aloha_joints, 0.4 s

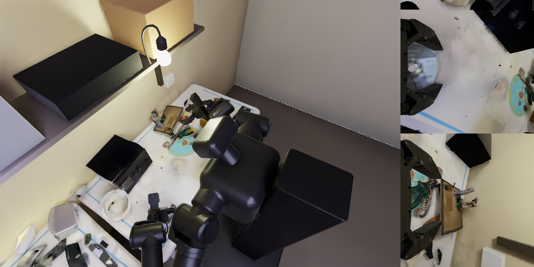R joints 5 -13 -20 -140 11 75 49, 476 -329 147, 77 24 -59, 28 -96 -3, 108. L joints 28 62 -2 -146 42 61 -7, 261 174 4, 30 -39 -87, -78 -62 1, 89. Camera -88 354 1123, 32 -51 -80, -85 -52 0
[0.489, 1.078, -0.031, -2.541, 0.730, 1.060, -0.115, 0.83, 0.081, -0.232, -0.349, -2.440, 0.198, 1.309, 0.851, 1.00]

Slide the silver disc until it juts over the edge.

[0.828, 1.123, 0.177, -2.597, 0.702, 0.936, -0.094, 0.82, 0.081, -0.232, -0.349, -2.440, 0.198, 1.309, 0.851, 1.00]
